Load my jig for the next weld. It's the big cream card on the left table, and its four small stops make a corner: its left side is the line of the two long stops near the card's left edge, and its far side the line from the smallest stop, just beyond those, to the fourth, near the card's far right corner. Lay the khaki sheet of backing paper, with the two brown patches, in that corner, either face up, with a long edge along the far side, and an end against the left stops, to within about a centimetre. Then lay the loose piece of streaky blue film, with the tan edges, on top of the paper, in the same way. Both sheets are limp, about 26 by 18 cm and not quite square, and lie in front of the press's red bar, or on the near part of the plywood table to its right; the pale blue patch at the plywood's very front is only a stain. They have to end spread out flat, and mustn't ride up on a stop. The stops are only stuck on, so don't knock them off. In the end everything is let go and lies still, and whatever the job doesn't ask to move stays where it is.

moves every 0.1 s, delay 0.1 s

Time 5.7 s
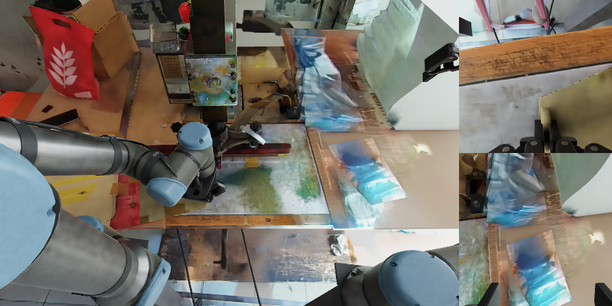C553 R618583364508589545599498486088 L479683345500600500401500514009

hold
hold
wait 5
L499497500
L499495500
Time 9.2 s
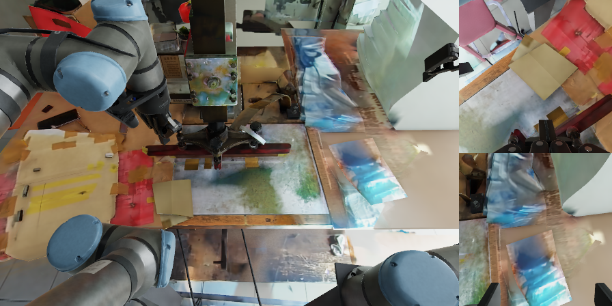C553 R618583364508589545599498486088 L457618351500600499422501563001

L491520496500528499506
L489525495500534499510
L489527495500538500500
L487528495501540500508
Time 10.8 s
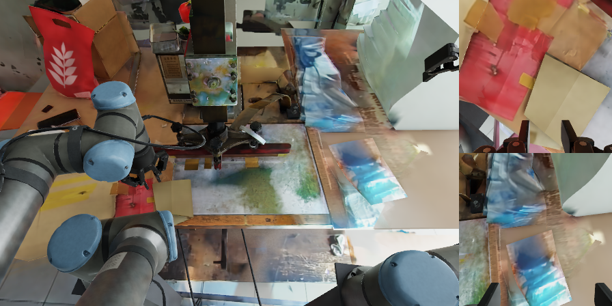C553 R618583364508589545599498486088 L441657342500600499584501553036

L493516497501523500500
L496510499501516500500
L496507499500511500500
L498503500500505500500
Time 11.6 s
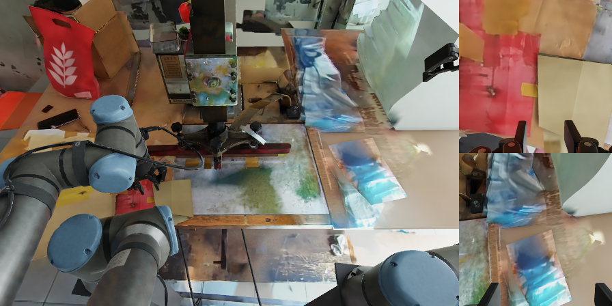C553 R618583364508589545599498486088 L439662341500600500595500531040

L500504500
L500508500
L499518500500500500492
L499525500500500500492
L498533500500500500486
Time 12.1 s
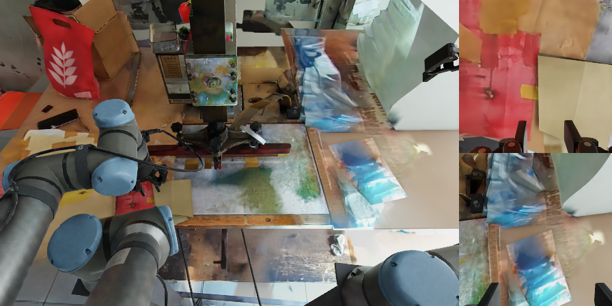C553 R618583364508589545599498486088 L439667341500600500595500531032

L499535500500500500493
L499531500500499500490
L499525500
L499516500
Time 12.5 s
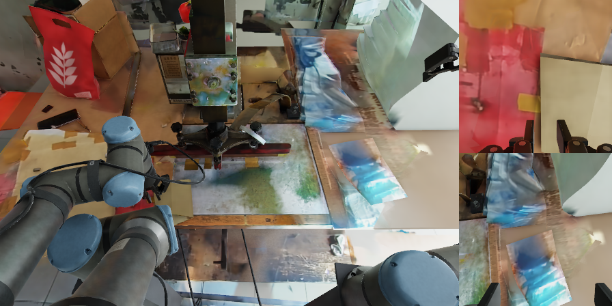C553 R618583364508589545599498486088 L438679341500600500595500531021

L499512500
L500506500
L500504500
L500501500500500500479
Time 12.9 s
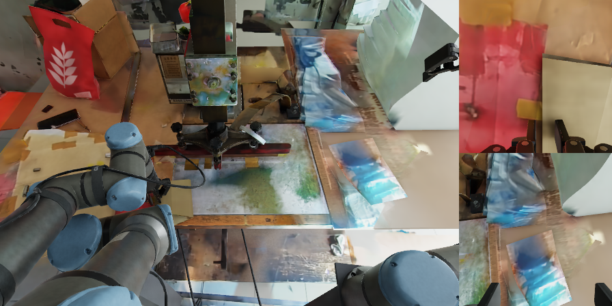C553 R618583364508589545599498486088 L438682341500600500595500532021

L500501500500500500479
L500500500500500500480
L500500500500500500490
L500500500500500500490
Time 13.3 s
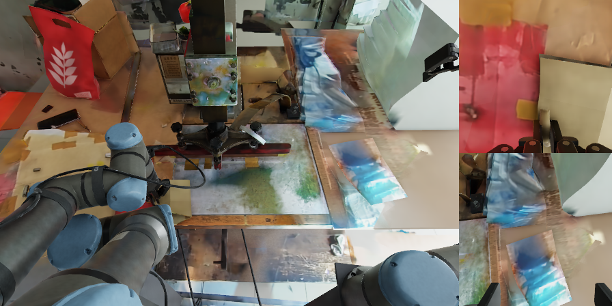C553 R618583364508589545599498486088 L438682341500600500595500532010

L500500499500500500490
hold
hold
hold
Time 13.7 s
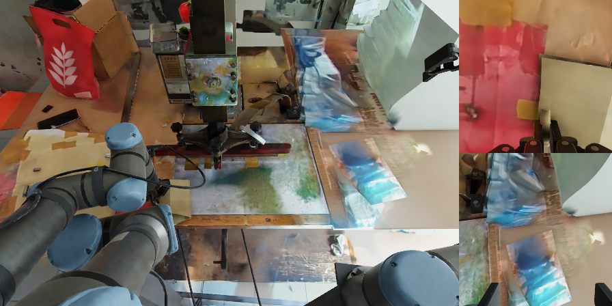C553 R618583364508589545599498486088 L438682341500600500595500532009

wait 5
L501499500
L502497500
L504491501
L505486502
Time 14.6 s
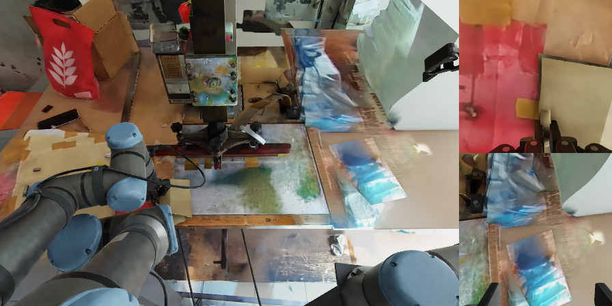C553 R618583364508589545599498486088 L439681341500600500595500532009

L507479504
L509476504
L511471504
L512469504
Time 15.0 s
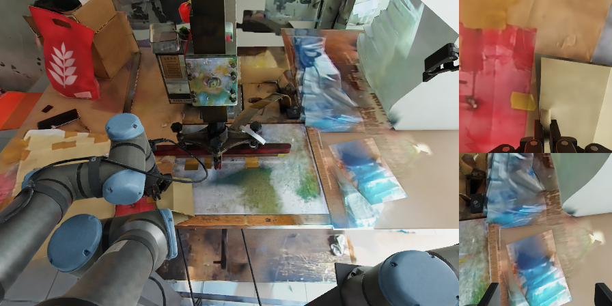C553 R618583364508589545599498486088 L442673342500600500595500532009

L511469505
L511471505
L509477504
L508480503
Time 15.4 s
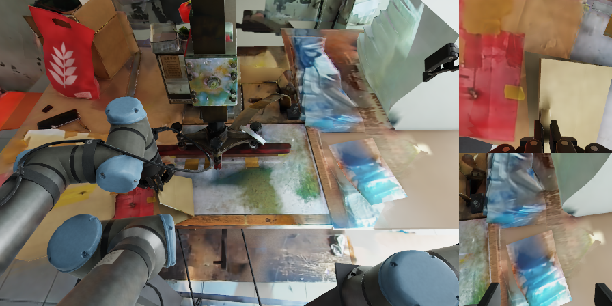C553 R618583364508589545599498486088 L445663344500600500595500532009

L505487502
L503491501
L501496501
L501497501
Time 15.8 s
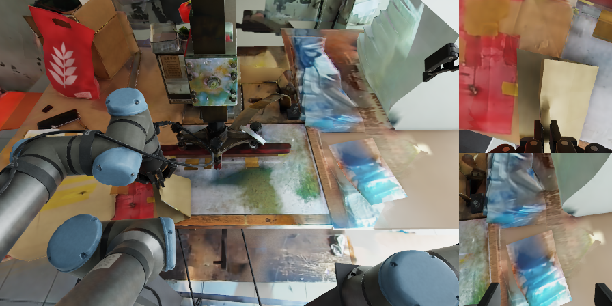C553 R618583364508589545599498486088 L447659344500600500595500532009

hold
hold
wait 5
L500498500
L499496500
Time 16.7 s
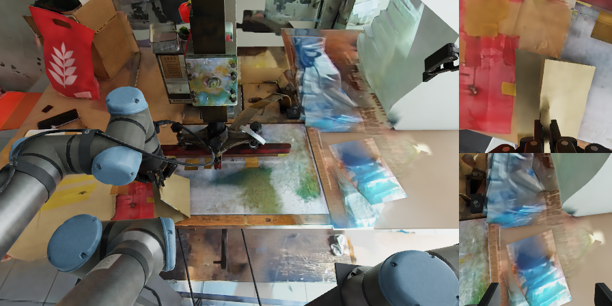C553 R618583364508589545599498486088 L447659344500600500595500532009

L499488500
L498483501
L498474501
L497470501
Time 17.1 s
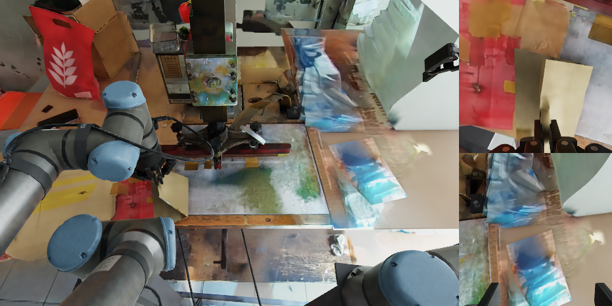C553 R618583364508589545599498486088 L446653344500600500595500532009

L496461501500501500492
L495456501
L493450502500505500492
L492448503500508500492
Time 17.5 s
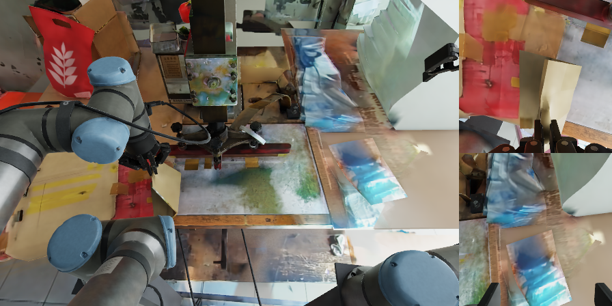C553 R618583364508589545599498486088 L445638344500600500595500530009

L489448505500514500492
L488449505500516500492
L485454507500522500492
L483459508500525500492
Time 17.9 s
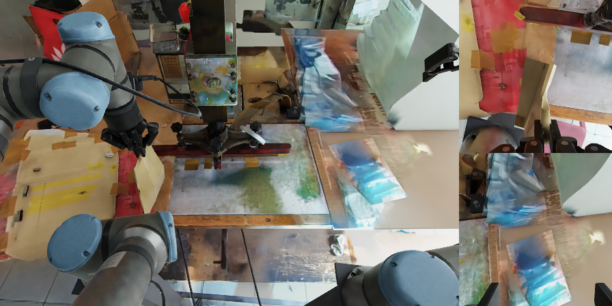C553 R618583364508589545599498486088 L441619346500600500599500510009

L480468510500531500492
L478474511500534500492
L477482512500538500492
L477487512500539500492
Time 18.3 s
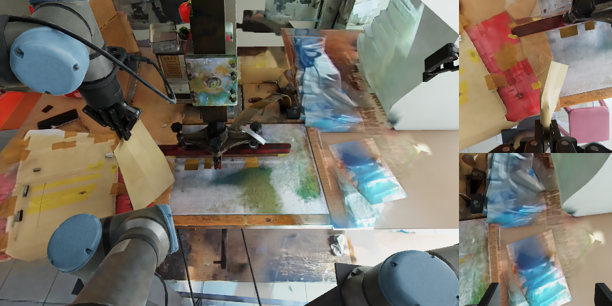C553 R618583364508589545599498486088 L433609350500600500595500468009

L477493512500540500492
L476497512500540500492
L475499512501540500492
L475500511501540500492
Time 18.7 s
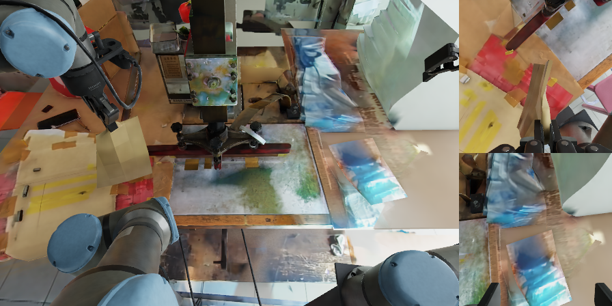C553 R618583364508589545599498486088 L425607354500600500567500426009

L476500509501540500492
L476501507500540500492
L476501504500540501492
L475501502499540501492
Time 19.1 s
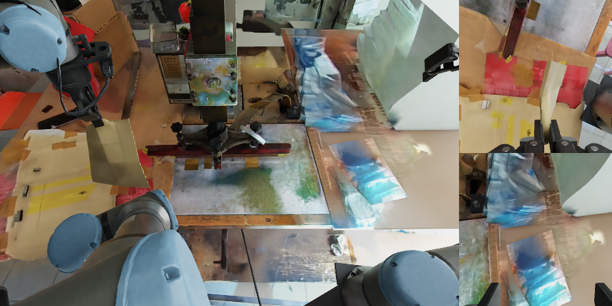C553 R618583364508589545599498486088 L416607357500600500523500403009

L475501499498540502492
L474500498498540502492
L474500496497540503492
L474500495496539504492
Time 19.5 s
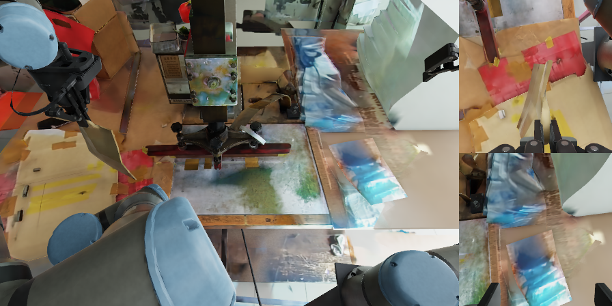C553 R618583364508589545599498486088 L407607357498600498472498404009

L474501494494539506492
L474501494493538506492
L471502492491536509492
L467502491489533511492
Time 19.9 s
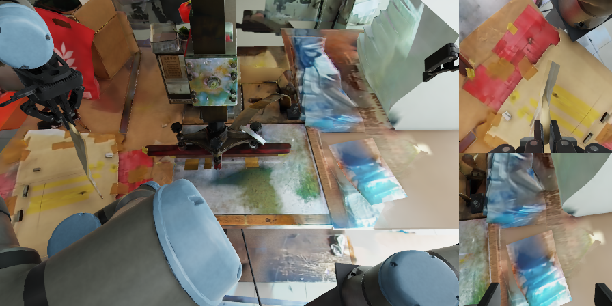C553 R618583364508589545599498486088 L397607354488599493431487429009

L461504488488528515492
L457504486487524516492
L451506482487519518492
L447505481487516519492
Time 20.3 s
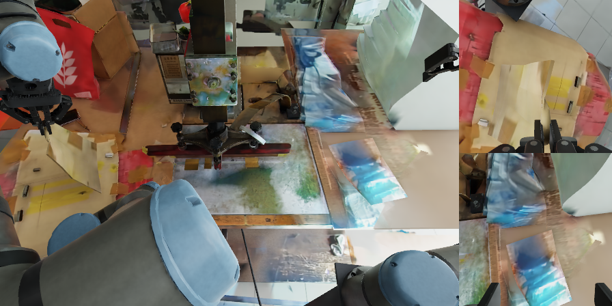C553 R618583364508589545599498486088 L382608350465593486417462458009

L441507478489511519492
L438507476490507518492
L442508476493503514492
L449509478495501510492
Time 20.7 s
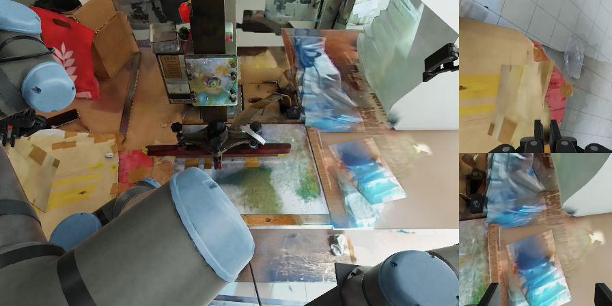C553 R618583364508589545599498486088 L360611342444580479425440473009

L471513486499500504492
L488516493500500499492
L515521504503500492492
L528525509504500488492
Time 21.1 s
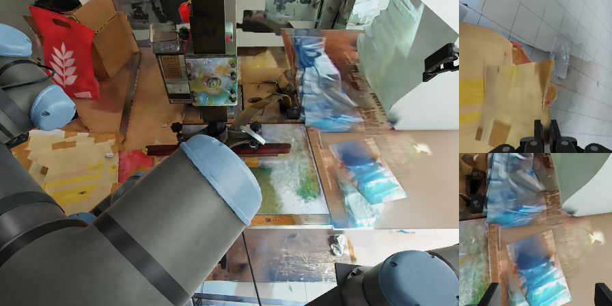C553 R618583364508589545599498486088 L354616339443580479425439473009

L542533514506500483492
L543536515507500482492
L545543516507500480492
L546547516507500480492
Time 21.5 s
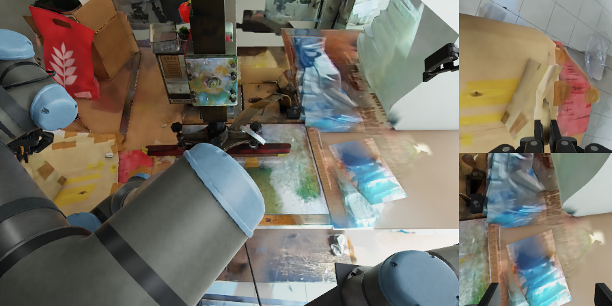C553 R618583364508589545599498486088 L369629344462592487414460469009

L547549516507500480492
L547549516507500482492
L547548516505500484492
L548548517505500486492
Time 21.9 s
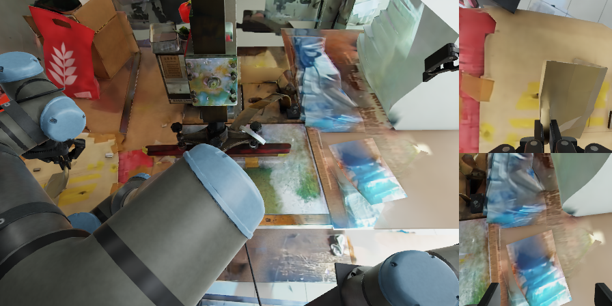C553 R618583364508589545599498486088 L386646350485599495407484467009

L548546517504500489492
L548545517503500491492
L544542515502500494492
L541541513501500495492
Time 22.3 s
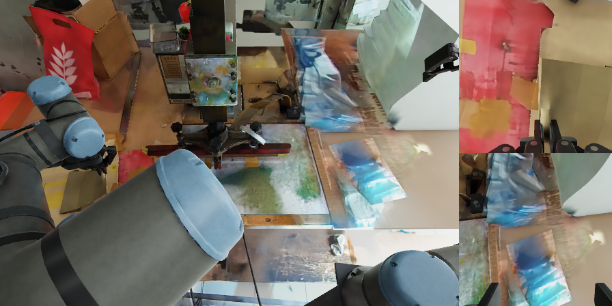C553 R618583364508589545599498486088 L403663357497600499406497466009

L533536510
L528533509500500498492
L520527507
L517525506
